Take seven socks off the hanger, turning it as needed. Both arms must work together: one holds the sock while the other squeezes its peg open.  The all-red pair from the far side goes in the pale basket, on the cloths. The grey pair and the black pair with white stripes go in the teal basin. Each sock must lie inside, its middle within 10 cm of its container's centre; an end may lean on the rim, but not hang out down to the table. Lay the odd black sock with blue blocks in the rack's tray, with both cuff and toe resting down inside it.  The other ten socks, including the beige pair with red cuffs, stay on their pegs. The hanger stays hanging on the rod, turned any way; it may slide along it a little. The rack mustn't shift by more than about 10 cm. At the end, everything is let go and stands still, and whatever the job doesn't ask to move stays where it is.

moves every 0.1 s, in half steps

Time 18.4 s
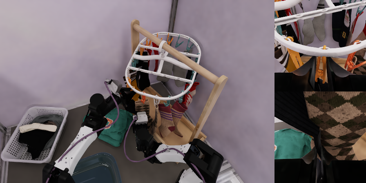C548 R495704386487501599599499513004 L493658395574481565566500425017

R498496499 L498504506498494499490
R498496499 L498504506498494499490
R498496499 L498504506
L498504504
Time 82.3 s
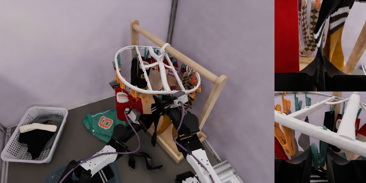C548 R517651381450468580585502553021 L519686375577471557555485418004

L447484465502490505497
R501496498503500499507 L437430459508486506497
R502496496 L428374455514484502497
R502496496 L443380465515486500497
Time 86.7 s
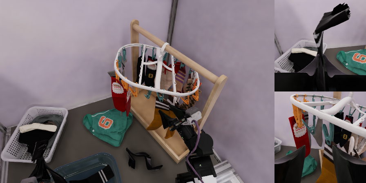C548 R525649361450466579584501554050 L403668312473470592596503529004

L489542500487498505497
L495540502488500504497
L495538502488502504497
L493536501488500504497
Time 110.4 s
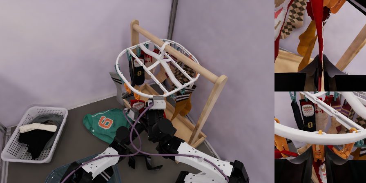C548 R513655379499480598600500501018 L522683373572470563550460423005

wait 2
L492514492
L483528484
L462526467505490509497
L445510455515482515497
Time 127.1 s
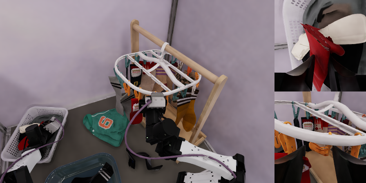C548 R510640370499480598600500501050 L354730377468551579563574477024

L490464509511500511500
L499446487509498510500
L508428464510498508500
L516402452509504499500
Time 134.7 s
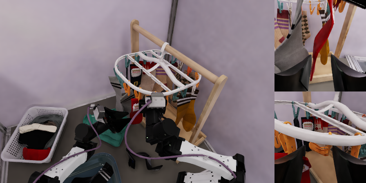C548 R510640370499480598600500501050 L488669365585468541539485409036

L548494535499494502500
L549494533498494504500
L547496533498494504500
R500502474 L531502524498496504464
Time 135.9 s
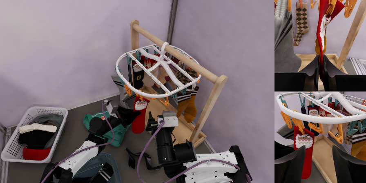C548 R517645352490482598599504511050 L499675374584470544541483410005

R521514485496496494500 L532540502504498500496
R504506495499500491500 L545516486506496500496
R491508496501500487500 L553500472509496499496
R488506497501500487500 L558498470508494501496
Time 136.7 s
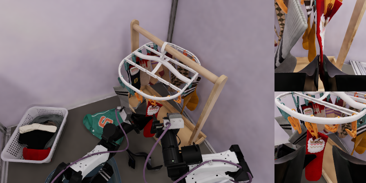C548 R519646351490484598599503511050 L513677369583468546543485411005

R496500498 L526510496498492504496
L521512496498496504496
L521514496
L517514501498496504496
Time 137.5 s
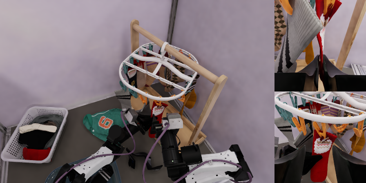C548 R519647351489484598599501511050 L519676367581467548546486413005

L517518501498498506496
L513520501
L506520502
L504520502
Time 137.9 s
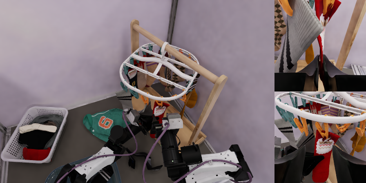C548 R519647351489484598599501511050 L520676367581467549547486413005

L504520502
L504520502
L504518502
L504516502
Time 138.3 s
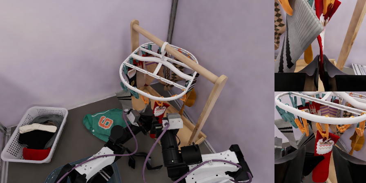C548 R519647351489484598599501511050 L520677368581468549547486413005

L502512501
L503508499
L501504498
hold
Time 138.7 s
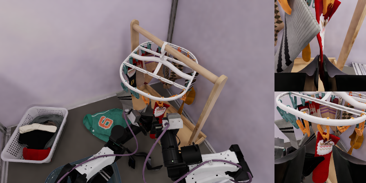C548 R519647351489484598599501511050 L520679368581469550548486413005

hold
hold
R499506528504512502500
R499514554506526502500
R497520575506532500500
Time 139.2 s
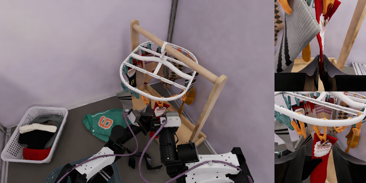C548 R521648356499484599600500501050 L520679368581469550548486413005

R484520574508526501500
R473516554508512501500
R472508547508502501500
R480498542507498505500
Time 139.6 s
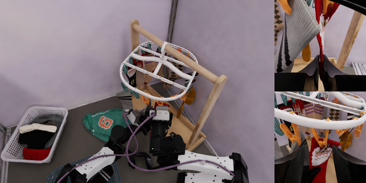C548 R519652365510482598599494489050 L520679368581469550548486413005

R493490538507496509500
R498484530506496511500
R495482522506492511500
R497480518506494511500
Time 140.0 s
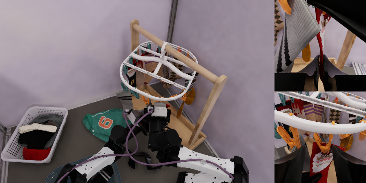C548 R518653369510482598599493489050 L521679368581470549548486413005

R500480520505494513500
R503478519505496513500
R504478521505496513500
R503478519505496513500
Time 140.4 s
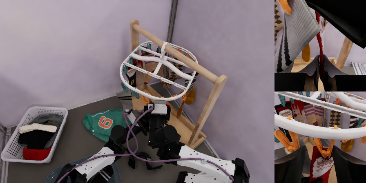C548 R518653372509482598599494489050 L521679368582470549547486413005

R504478512505496513460
R500480506505496513460
R499480502505496513470
R494482500506494511490
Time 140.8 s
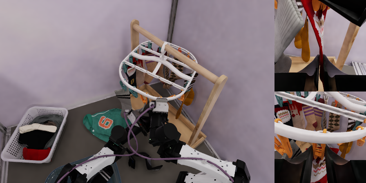C548 R520653374511482598599495488020 L521680368582470549547486413005

R496482500504494510490 L500492500
R496482500504496510490 L500492500
R496482500505496509490 L500492500
R498486499503498508490 L500492500
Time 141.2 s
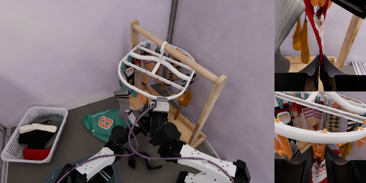C548 R519651374510481598599497490020 L521680368582470549547486413005

R500492500502500505490 L500492500
R502496501 L500492500
L500492500
L500492500
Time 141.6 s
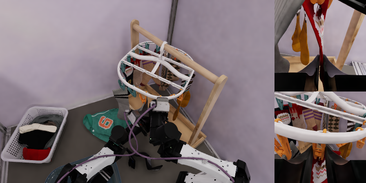C548 R519651374509480598600498490020 L521680368582470549547486413005

L500492500
L500492500
L500492500
R504498500 L500492500
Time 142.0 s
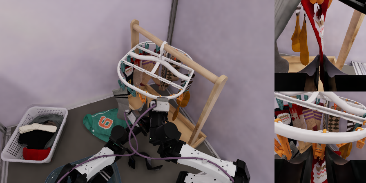C548 R518651374509480598600499490020 L521680368582470549547486413005

R504500500 L500492500
R504500500 L500492500
R504500500 L500492500
R504500500 L490506494
L479520487
L453520472504492502497
L430516460504486506497
R503488493500500500509 L409482453508480508497
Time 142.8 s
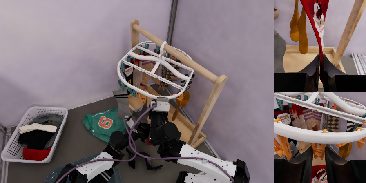C548 R518651374509480598600499490020 L517692363583478552549483414005

R504474486 L394430453520474504497
R506474485 L408412470524476499497
R503470482501500498514 L402432481522472500497
R503474482500500496508 L396464494516470504497
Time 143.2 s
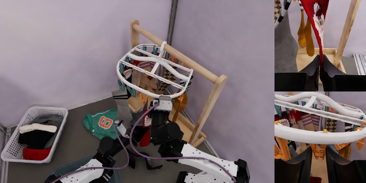C548 R519646372511480597599503490027 L507682356579475556555490417005

R503476482499500493505 L398496496508470508497
R501472481499498491508 L390494504508468506497
R501472481499498491509 L388488508509468504497
R500474480499498491507 L386492509507468503497
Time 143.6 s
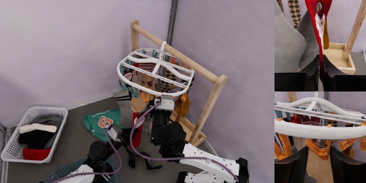C548 R520642370511480597599505490039 L494684356573478564565493424005

R501472481498500488512 L381492511508468501497
R501474483499500487511 L380490513508468501497
R500476485497500486508 L381490511509468499497
R496486488497500486500 L381488509511470500497
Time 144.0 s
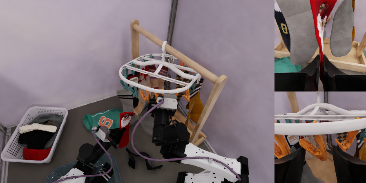C548 R521637367511480597599506490050 L479686358564479574574494433005

R494494493497500486500 L382488507510470502497
R493502497498500484500 L381488504510470502497
R492506499498498484500 L411486500508476501497
R492504499498498484500 L413486500508478501497
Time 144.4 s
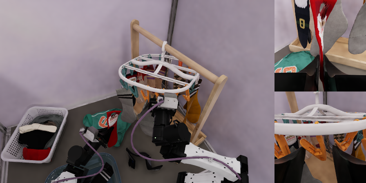C548 R521636367512480597599506489050 L465686360556479580582495442005

R492504499500498485500 L409488501508476501497
R492504499499498487500 L393494501507472503497
R492504499498498488500 L409494499507476503497
R492504499499498491500 L412488498508478501497
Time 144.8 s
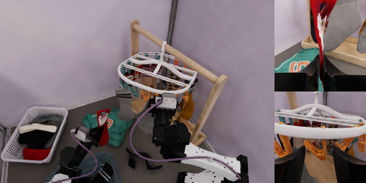C548 R521636366511480597599502489050 L453686362547479586587496451005

R494504500500498494500 L410488497508478501497
R496502500 L395492497507474503497
R495502502 L411492495507478503497
R495502502 L415490495507478503497
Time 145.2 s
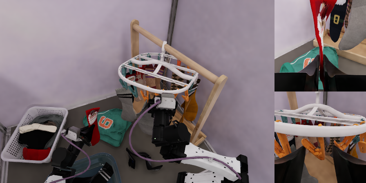C548 R520636366510480597599500489050 L441686363538479590592497460005

R495502502 L414490494507478503497
R497502501 L400494495505476504497
L414492492505478504497
L417492491507480505497
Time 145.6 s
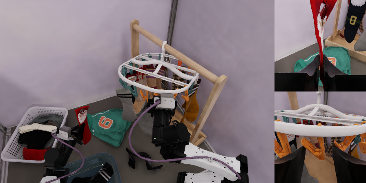C548 R520636366510480597599499490050 L428686365529478593595498470005

L417496491505480504497
L403502494504476506497
R500504500 L417500491505480504497
R500504500 L421500491504482506497
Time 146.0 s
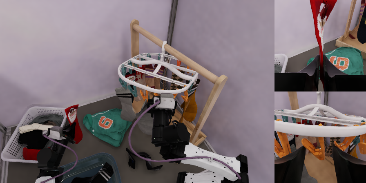C548 R520636366509480597600499490050 L416686366520478596598498480005

L421502493504482506497
L406504496502478505497
L420504495502480505497
L423506498502482505497
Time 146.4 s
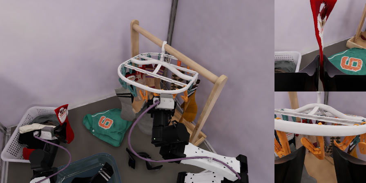C548 R520637366509480597600499490050 L405686365511478597599499489005

L419506501502480505497
L403506505502476505497
L419498503504480506497
L419488503506480507497
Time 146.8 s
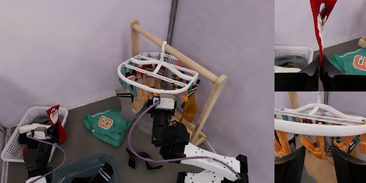C548 R520637366509480597600499490050 L394689366502480598600500498005

L416486504508480508497
L400486506508476508497
L416490504506480507497
L417492502504478506497
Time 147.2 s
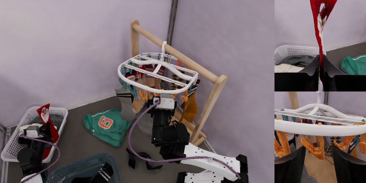C548 R520637366509480597600499490050 L382689368494480598600501507005

L415488501506478507497
L399488503506474507497
L411492500504476506497
L410494497504476506497
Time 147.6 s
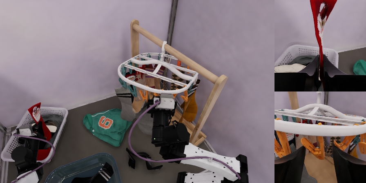C548 R520637366510479597600499490050 L371689369485479597599502515005

L409490499504476506497
L397492502504472506497
L412494498504476506497
L409498494502474505497
